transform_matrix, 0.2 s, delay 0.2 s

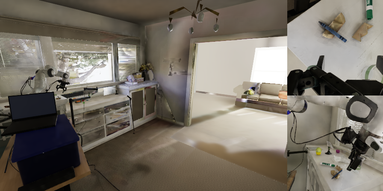R 513 -247 95, -13 46 -88, 45 81 36, 88. Camera -2048 -81 601, 79 -56 -25, -58 -82 0
matrix: -0.882 0.454 -0.128 0.513 0.353 0.815 0.460 -0.247 0.313 0.360 -0.879 0.095; gripper: 0.088

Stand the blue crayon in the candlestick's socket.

matrix: -0.982 0.112 -0.152 0.495 0.069 0.963 0.259 -0.235 0.176 0.244 -0.954 0.086; gripper: 0.044
